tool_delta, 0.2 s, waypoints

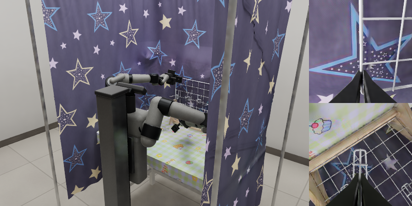R 224 735 1645, 26 51 82, -62 -56 54, 3. L 178 489 1881, 73 20 65, -15 98 -14, 4. Base. Camera 857, 0 34 94, 100 0 0

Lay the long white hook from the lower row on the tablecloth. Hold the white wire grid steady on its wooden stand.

R515478487489518523497 L500500500501500500496 B500500500
